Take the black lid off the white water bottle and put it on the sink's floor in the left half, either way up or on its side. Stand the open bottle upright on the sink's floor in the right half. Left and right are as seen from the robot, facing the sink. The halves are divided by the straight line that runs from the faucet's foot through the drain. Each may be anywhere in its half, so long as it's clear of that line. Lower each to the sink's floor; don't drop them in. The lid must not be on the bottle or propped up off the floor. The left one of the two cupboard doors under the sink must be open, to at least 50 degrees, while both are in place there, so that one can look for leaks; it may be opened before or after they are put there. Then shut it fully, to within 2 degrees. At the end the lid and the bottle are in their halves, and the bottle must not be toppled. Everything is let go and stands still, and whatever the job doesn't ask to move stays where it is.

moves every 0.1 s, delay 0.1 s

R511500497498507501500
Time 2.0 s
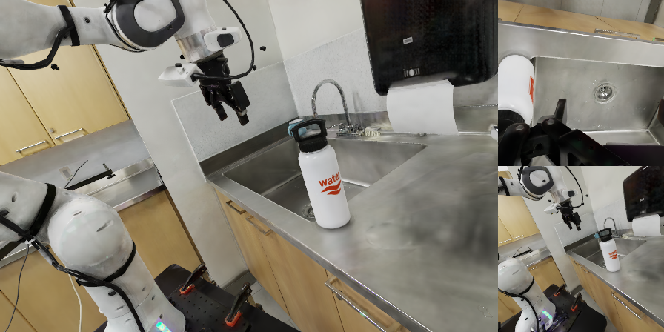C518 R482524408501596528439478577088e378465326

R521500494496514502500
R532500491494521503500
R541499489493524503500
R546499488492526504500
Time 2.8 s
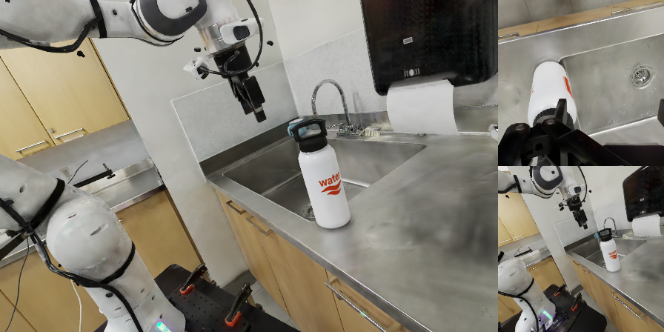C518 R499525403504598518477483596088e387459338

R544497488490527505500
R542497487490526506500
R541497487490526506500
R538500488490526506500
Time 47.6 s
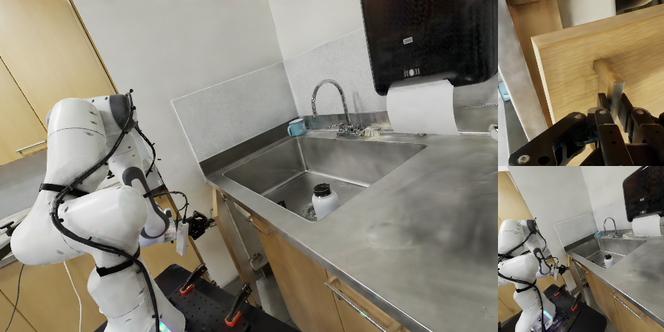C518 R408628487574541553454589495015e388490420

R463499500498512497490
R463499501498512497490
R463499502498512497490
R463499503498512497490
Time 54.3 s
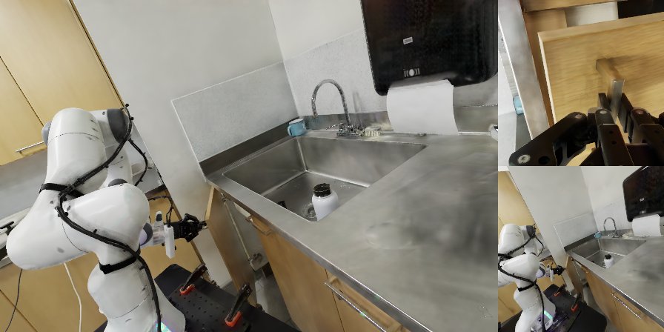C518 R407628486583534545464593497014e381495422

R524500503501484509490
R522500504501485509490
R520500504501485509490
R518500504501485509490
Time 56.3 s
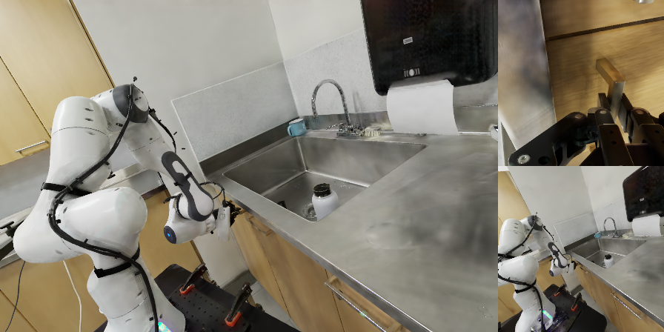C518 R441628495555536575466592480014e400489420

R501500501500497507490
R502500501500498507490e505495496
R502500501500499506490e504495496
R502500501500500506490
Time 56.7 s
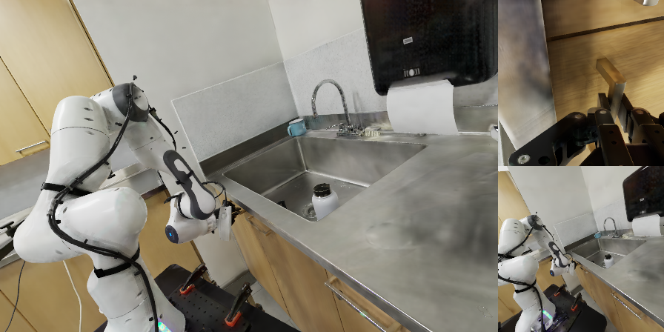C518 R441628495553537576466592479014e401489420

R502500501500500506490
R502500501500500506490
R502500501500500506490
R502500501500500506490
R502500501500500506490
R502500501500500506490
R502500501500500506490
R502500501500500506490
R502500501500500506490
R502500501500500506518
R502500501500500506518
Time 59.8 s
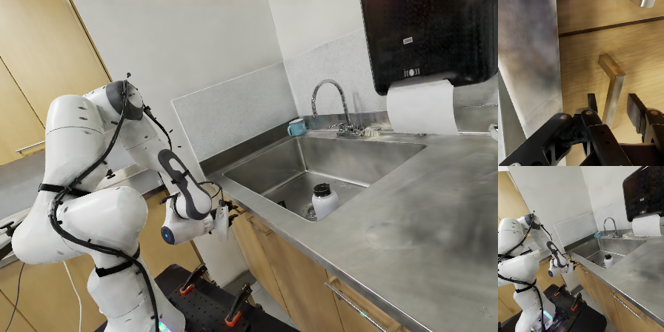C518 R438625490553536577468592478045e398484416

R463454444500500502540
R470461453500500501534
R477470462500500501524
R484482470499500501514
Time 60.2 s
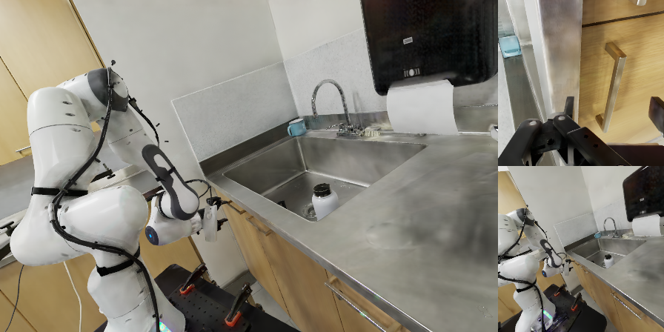C518 R431616483553536577467592479084e396477408

R488490475499500501505
R489495477
R489497478
R490497480
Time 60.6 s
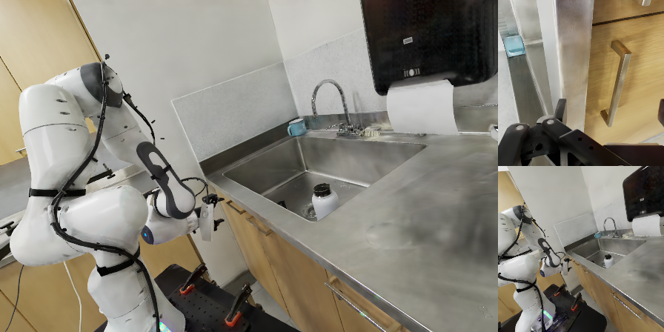C518 R430614480553537577466592479088e395474405

R494497484
R498497489
R501499495
R502500499
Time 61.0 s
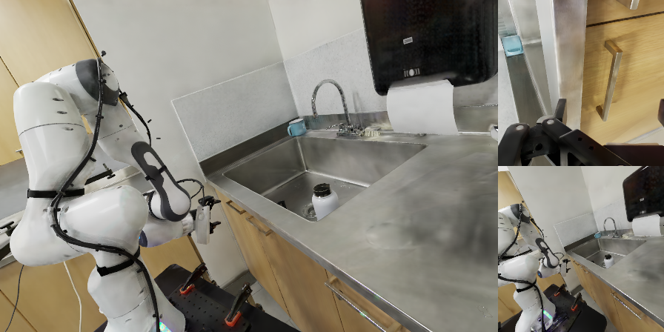C518 R428613476552537577466591478088e395472402

R502502501
R501502502
R500503502
R500503502
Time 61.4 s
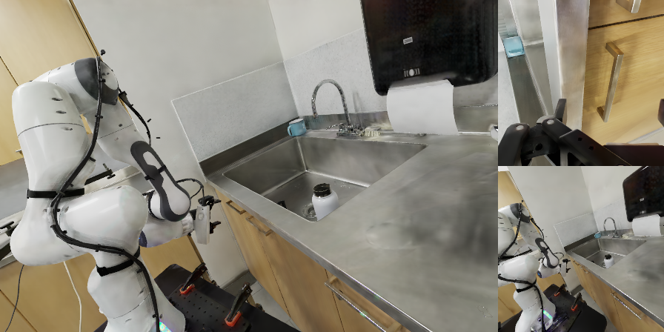C518 R429613476552537577466592479088e395472402

R500503502
R500503502
R500503502
R500503502
R500503502
R500503502
R500502501
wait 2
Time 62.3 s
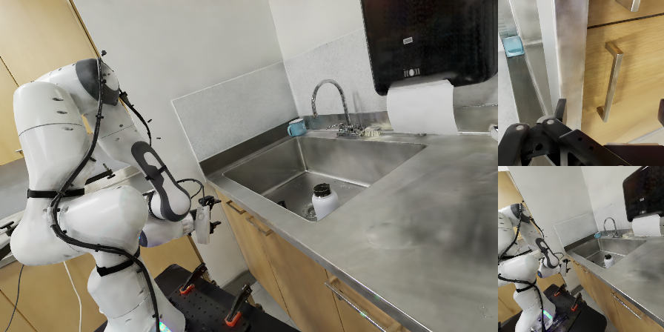C518 R428613476552537577466592479088e395472403

hold
hold
hold
hold
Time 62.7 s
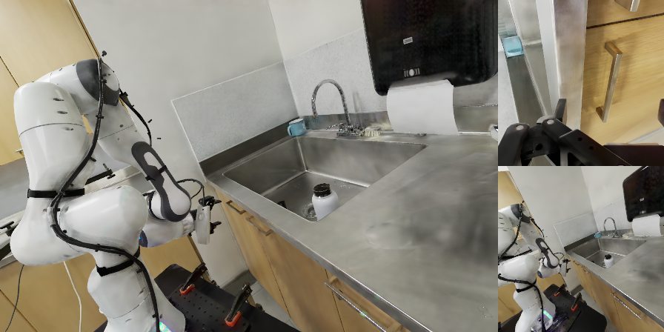C518 R428613476552537577466592478088e395472403

hold
hold
hold
hold
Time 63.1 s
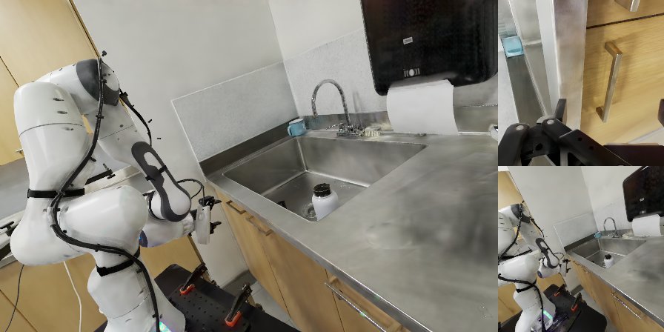C518 R428613476552537576466592478088e395472403

done
